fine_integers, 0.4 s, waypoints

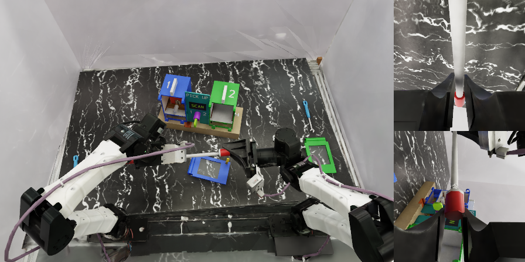R 204 -65 194, 3 99 -15, 3 15 99, 23. L 199 194 150, 24 -16 -96, -97 -2 -24, 10. Camera -184 18 967, 51 1 -86, -2 -100 -3
20356,-6482,19446,675,23766,20417,2251,19881,19419,14982,-21522,21570,-4389,1036

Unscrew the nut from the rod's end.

19511,-6452,18925,166,23865,20705,920,20108,19330,15005,-21444,21538,-4470,0
